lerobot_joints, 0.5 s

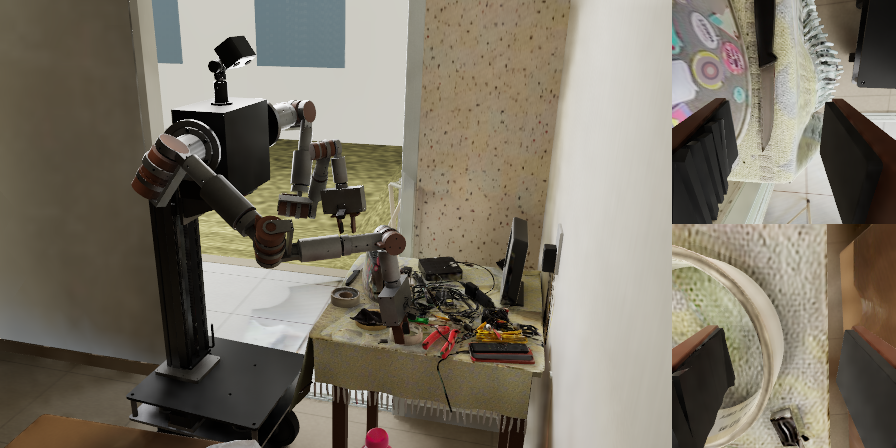R joints -34 68 42 -57 44 82 35, 620 -271 35, 20 0 -98, -2 -100 0, 45. L joints -99 -115 139 -127 23 139 44, 317 163 147, 18 -10 -98, -98 0 -18, 36. Camera 933 -1683 876, -32 88 -34, 94 34 0
{"right_j1.pos": -34.1, "right_j2.pos": 67.7, "right_j3.pos": 42.3, "right_j4.pos": -57.1, "right_j5.pos": 44.1, "right_j6.pos": 82.2, "right_j7.pos": 35.1, "right_grip.pos": 63, "left_j1.pos": -99.4, "left_j2.pos": -115.2, "left_j3.pos": 139.2, "left_j4.pos": -126.5, "left_j5.pos": 22.6, "left_j6.pos": 138.5, "left_j7.pos": 44.1, "left_grip.pos": 51}

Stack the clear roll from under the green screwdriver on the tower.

{"right_j1.pos": -34.1, "right_j2.pos": 68.2, "right_j3.pos": 42.2, "right_j4.pos": -56.1, "right_j5.pos": 43.8, "right_j6.pos": 81.9, "right_j7.pos": 34.9, "right_grip.pos": 64, "left_j1.pos": -99.4, "left_j2.pos": -115.2, "left_j3.pos": 139.2, "left_j4.pos": -126.5, "left_j5.pos": 22.6, "left_j6.pos": 138.5, "left_j7.pos": 44.1, "left_grip.pos": 49}
